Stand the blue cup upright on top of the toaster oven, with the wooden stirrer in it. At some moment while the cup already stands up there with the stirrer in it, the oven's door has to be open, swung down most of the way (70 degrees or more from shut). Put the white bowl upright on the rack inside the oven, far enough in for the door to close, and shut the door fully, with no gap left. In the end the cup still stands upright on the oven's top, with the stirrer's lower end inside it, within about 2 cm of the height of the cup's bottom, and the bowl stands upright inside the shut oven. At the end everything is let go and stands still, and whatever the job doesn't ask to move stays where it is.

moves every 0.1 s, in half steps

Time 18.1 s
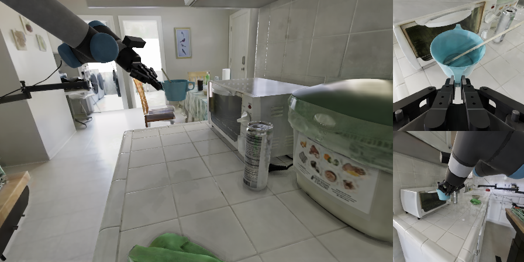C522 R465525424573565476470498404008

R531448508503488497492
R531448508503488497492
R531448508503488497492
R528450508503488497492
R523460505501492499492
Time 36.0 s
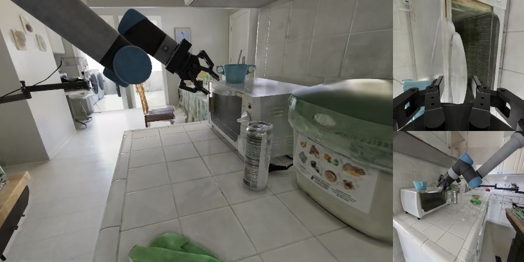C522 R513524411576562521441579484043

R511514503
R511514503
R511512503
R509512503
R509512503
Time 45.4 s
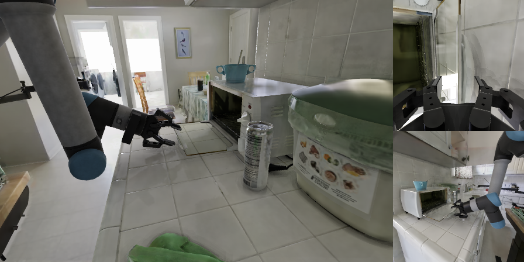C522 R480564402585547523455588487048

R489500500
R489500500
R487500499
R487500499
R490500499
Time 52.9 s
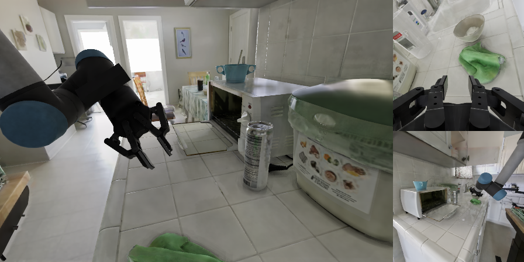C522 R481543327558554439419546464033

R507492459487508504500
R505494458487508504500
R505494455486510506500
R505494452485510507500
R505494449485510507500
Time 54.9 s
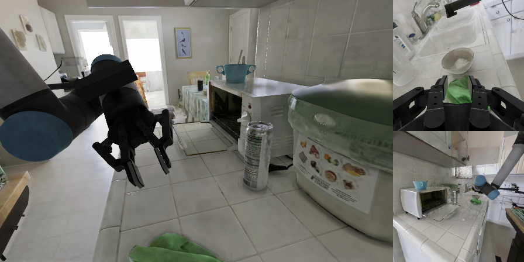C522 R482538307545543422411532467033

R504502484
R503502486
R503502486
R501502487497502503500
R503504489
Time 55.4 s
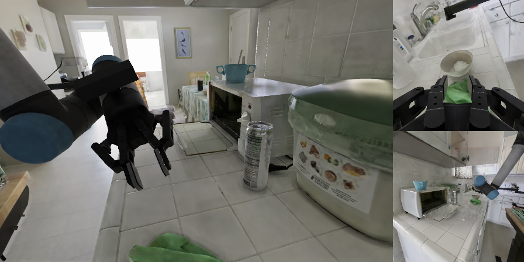C522 R483538305544542420411531467033

R503504489
R503504489497502503500
R503504489
R503504489497502503500
R503502489
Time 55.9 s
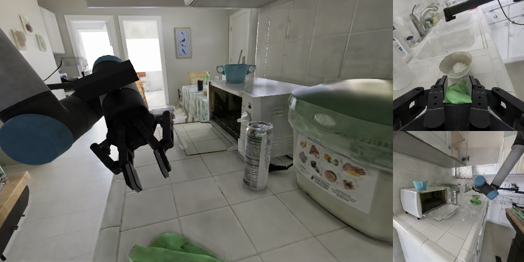C522 R483537304543541420410530468033

R503502489497504503500
R503502489
R503504489
R503504491
R503506494
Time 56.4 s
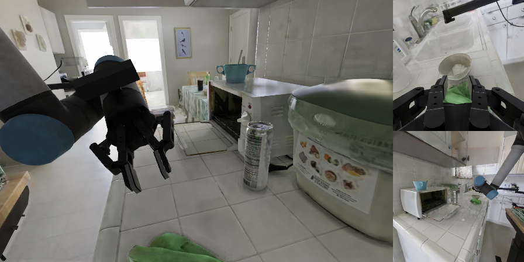C522 R483537303542541419410529468033

R501506496
R501506496
R501506496
R500504497
hold
hold
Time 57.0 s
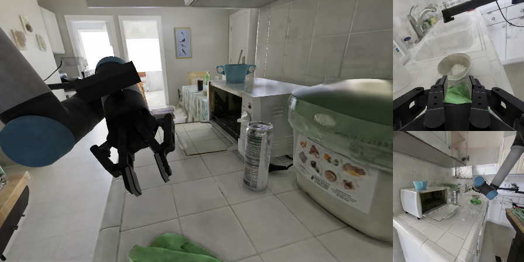C522 R483538302541541418409528469033

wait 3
R504504490
R505508480499504499500
R508512469
R509516462499506499500
R511518457500508500500
R512518456500508500500
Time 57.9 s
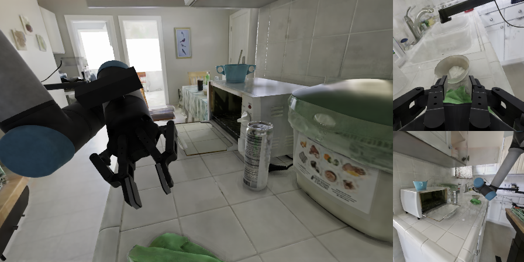C522 R484540298539540417409528471033

R512518456500508500500
R512518456500508500500
R512518456500508500500
R512518456500508500500
R512518456501508499500
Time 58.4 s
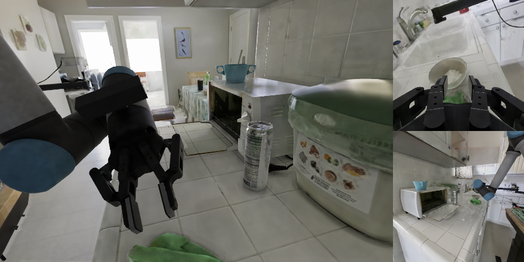C522 R486542291535540415407528475033

R512520456501508499500
R511520455501508499500
R511520455500508500500
R511518455500508500500
R512518456500508500500
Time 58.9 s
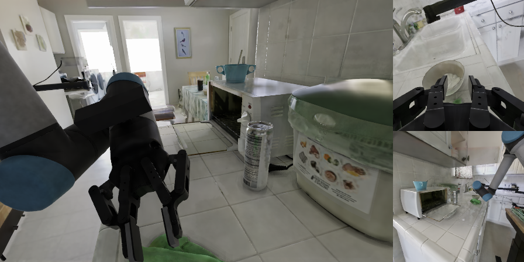C522 R487545284531540414406528479033

R509514467500506500500
R508514469
R508512472501506499500
R508512472
R508512472501506499500
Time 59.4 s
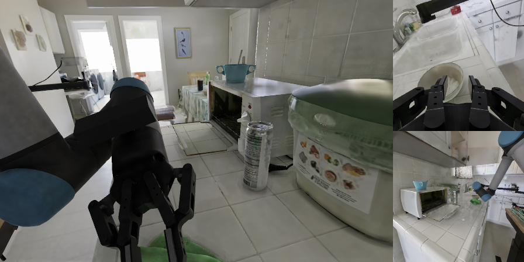C522 R488547279529541413406528482033

R508512472
R508512474
R507510476500504500500
R507508479
R507508482
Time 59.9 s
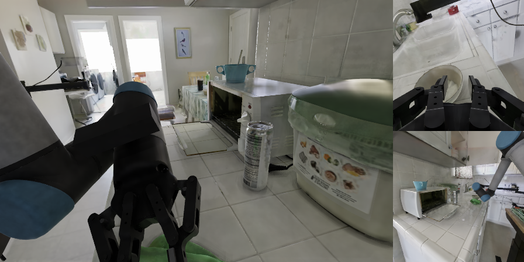C522 R489549276527541413405528484033

R505506483499504499500
R504506484
R504506487
R504506487
R503504489
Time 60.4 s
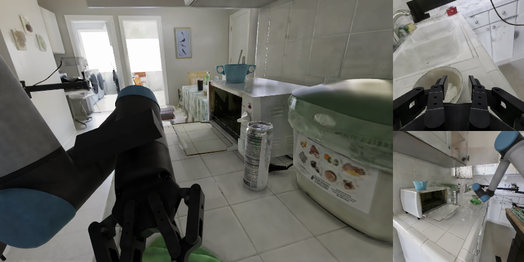C522 R490550273525540412405528485033

R503504489500502500500
R503504491
R503504491
R503504491
R503504491
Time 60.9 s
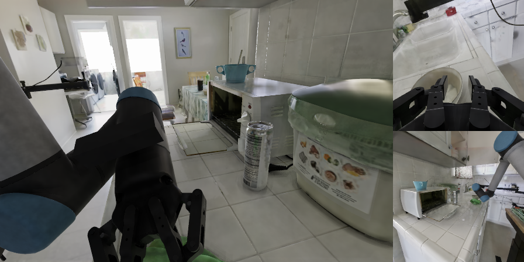C522 R490550272525540412405528486033

R503504491501502499500
R504504493
R504504493
R504504493
R503504494
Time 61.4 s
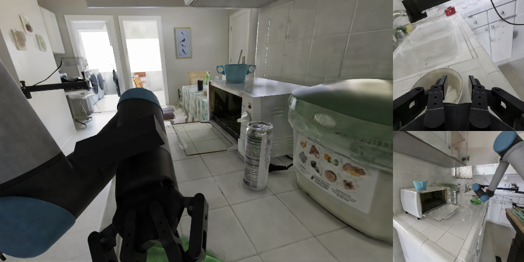C522 R490551271524540412405528487033

R501504493
R503502494
R501502496
hold
hold
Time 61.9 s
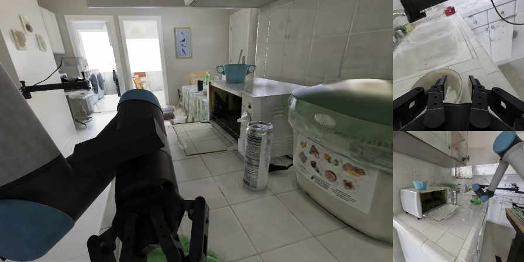C522 R491551270524540412405528487033

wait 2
R504508493
R504516487
R505522480
R507524479
R505524477
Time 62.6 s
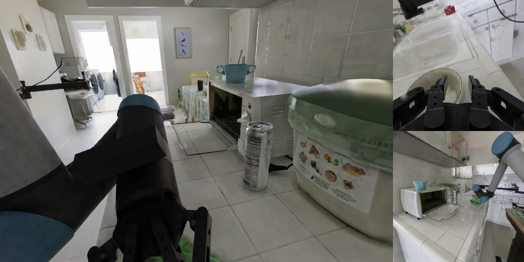C522 R491554268524541412405529487033

R505524480
R504518484
R504516484
R503516486
R504516487
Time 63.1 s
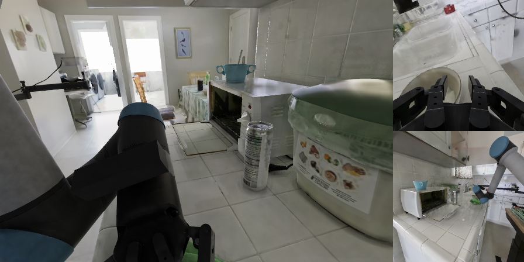C522 R492556265524541412405529487033

R504514487
R503514489
R503512489
R501512490
R503510491
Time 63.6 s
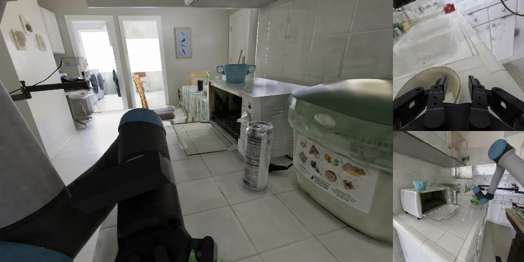C522 R492558264524541412405529487033

R503510491
R501508493
R501508493
R501506493
R501506496
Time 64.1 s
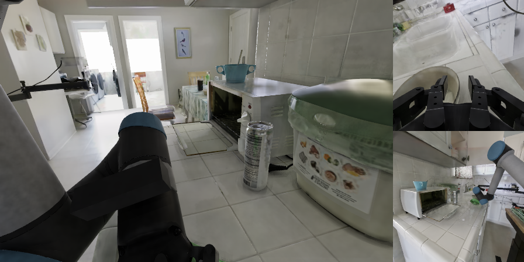C522 R493560262524541412405529487033

R501506496
R501506496
R501506496
R503506494
R503506494
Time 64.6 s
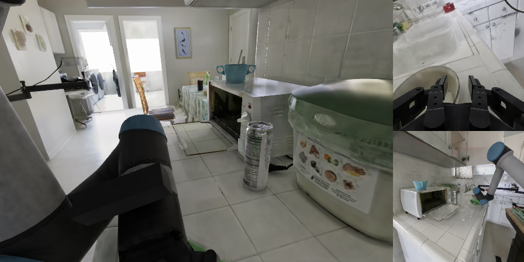C522 R493561262524541412405529487033

R503506494
R500506494
R501506496
R500504497500502500467
R500502497500502500467
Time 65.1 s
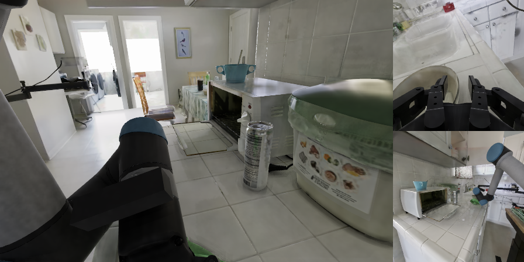C522 R493561261524541412405529487033

R500502500500502500467
hold
R500500500500500500480
R500500500500500500493
R499500501500500500494
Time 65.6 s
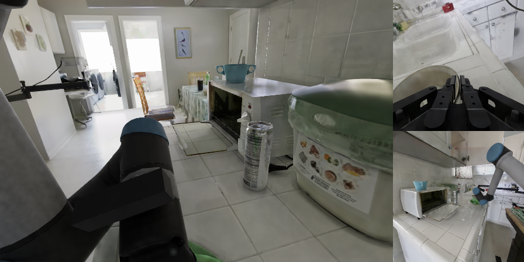C522 R493562261523540412405529488006

R499500501500500500494
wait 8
R500488503
R500476506
R500466508
R499456510
R499450510
R499450510
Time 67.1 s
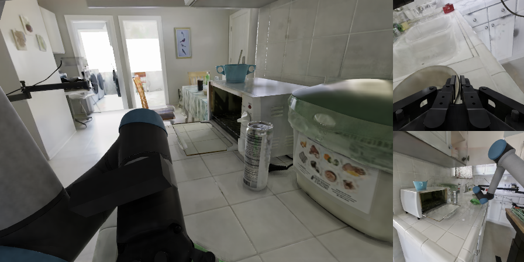C522 R493558262523541412405528488006

R499450516
R499452518499498499494
R499452524
R499454527499496499494
R499454530
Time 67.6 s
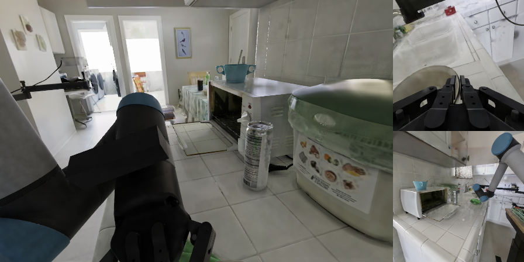C522 R492551265524541412405528487006

R499460524
R498466528499496499494
R499472533499494499494
R499474538499494499494
R498476542499494499494
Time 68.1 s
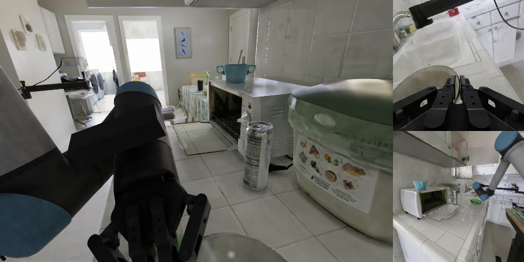C522 R492547270526540412405528484006

R498476545500492497494
R498478545500492497494
R498480545500492497494
R499482547499492499494
R498484548499492499494
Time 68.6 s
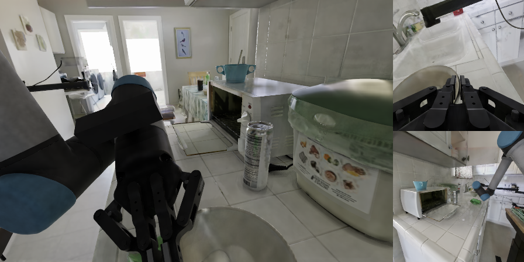C522 R491545277530540414406528480006

R498484548499494499494
R498484548499494499494
R498484548500494497494
R498486548500492497494
R499486544500492497494
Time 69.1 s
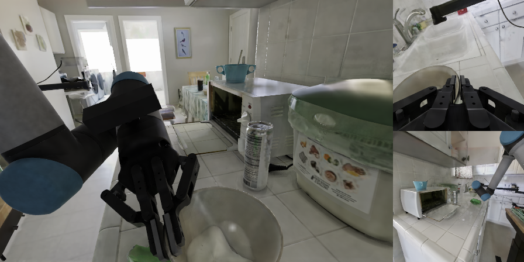C522 R491544285534540415407529477006

R499486544500492497494
R499486544499492499494
R499486544499492499494
R499486547499492499494
R499486547500492497494
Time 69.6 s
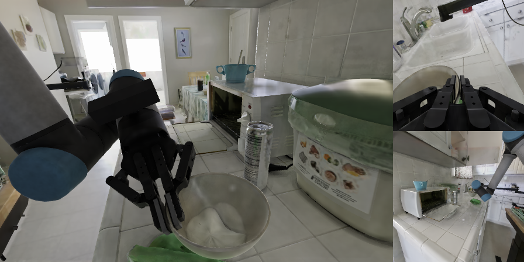C522 R491543291537539416408529472006

R499486550500492497494
R499488544500494497494
R501488545500492497494
R501488545499492499494
R499488547499492499494
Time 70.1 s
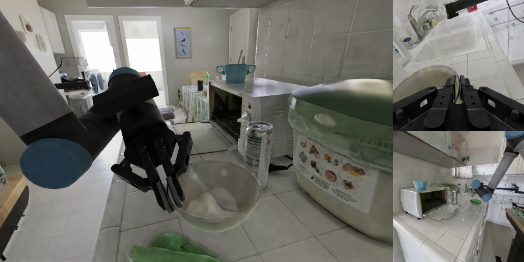C522 R491542298541539417409529469006

R501488548499492499494
R501488548500490497494
R501488548500490497494
R501488548500490497494
R501490548500490497494
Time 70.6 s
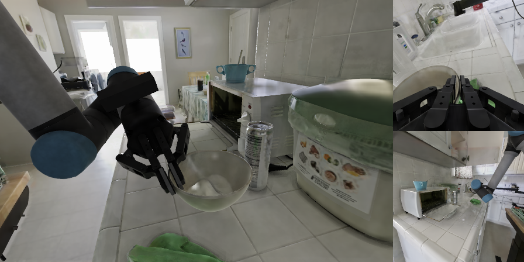C522 R490541305545539419411529465006

R502490549500490497494
R502490549500490497494
R502490549499490496494
R503488548499490496494
R505488549499488496494
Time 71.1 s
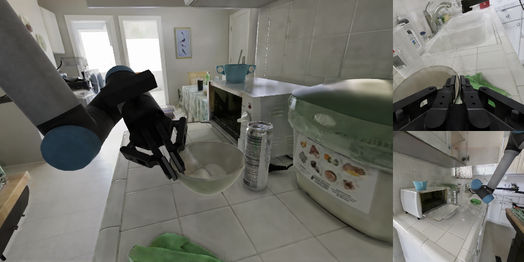C522 R490541313550538422414530459006

R505490549499488499494
R505492541499490499494
R505494541499490499494
R505494544499490499494
R506496545500490497494
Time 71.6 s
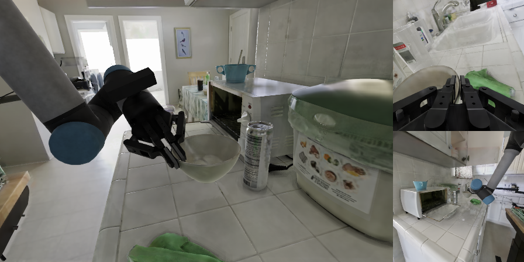C522 R491540320554537425416530454006

R506496548500488497494
R506496551500488497494
R506496551500488497494
R506496551499488499494
R506496548499488499494
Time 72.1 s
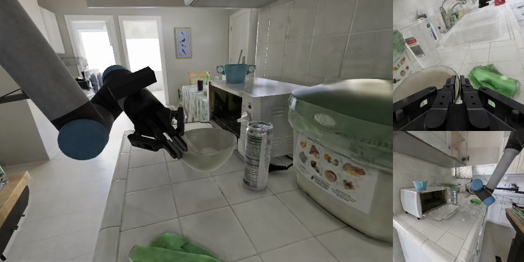C522 R491540327559537428419530449006

R506496548499488499494
R508496549499488499494
R508498549500488497494
R509498551500486497494
R509498551500486497494
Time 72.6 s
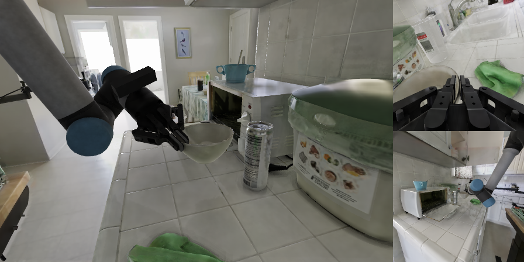C522 R491539334564536432423530444006

R509498551500486497494
R508498552499486499494
R508498552499486499494
R506498542499490499494
R508498541500488497494
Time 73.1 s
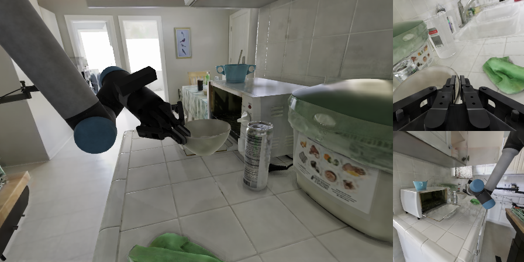C522 R492539342569535436427530438006

R508498541500488497494
R509498545500488497494
R509498548500486497494
R509500551499486499494
R508500552499486499494
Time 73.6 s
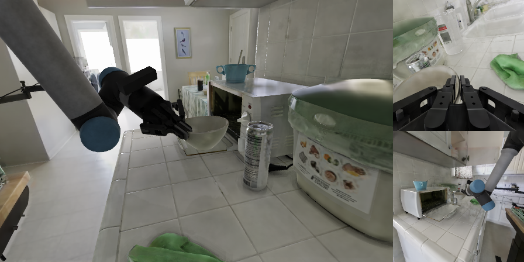C522 R493540348573534441432530434006

R508500552499486499494
R508498552499486499494
R508498541500488497494
R508498541500488497494
R508498541500488497494
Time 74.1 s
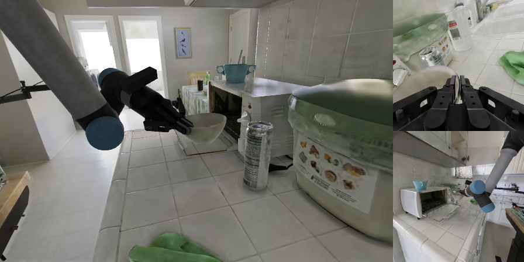C522 R493540355577534445436530429006

R509500545500488497494
R509500548499486499494
R509500551499486499494
R509500551499486499494
R508498552500486497494
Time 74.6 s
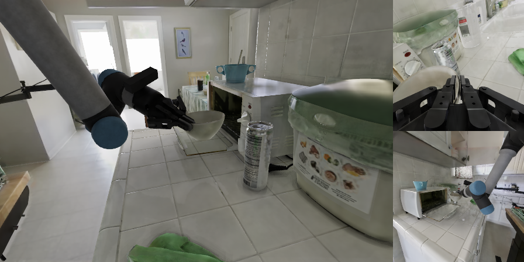C522 R494540362581533451442530425006

R508498547501488499494
R508498547501488499494
R508498547500486497494
R508500549499486499494
R508500549499486499494
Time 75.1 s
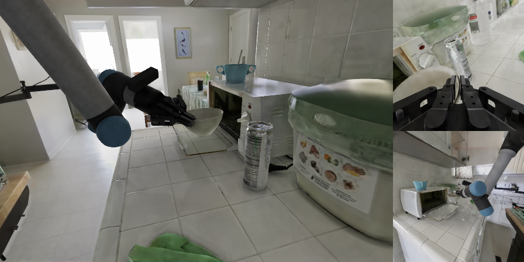C522 R495540369584532456447530421006

R509500551499486499494
R508500552500486497494
R508498552500486497494
R508498547500486497494
R508498547500486497494
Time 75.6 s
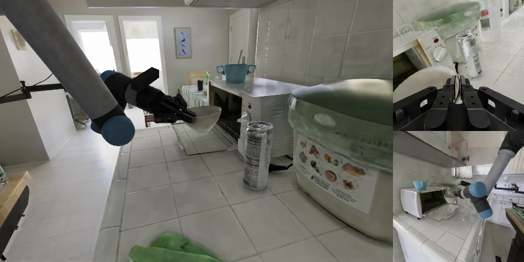C522 R496540376587532462453530417006

R508498547499486499494
R508500549499486499494
R509500551499486499494
R508500552500486497494
R508498552500486497494
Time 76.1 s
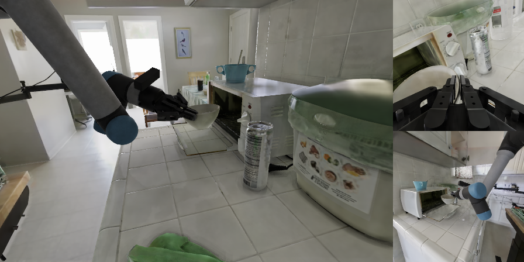C522 R497540384590531469460530414006

R509498551500486497494
R508498547500488497494
R508498544499488499494
R506498540499488499494
R506498537500490500494
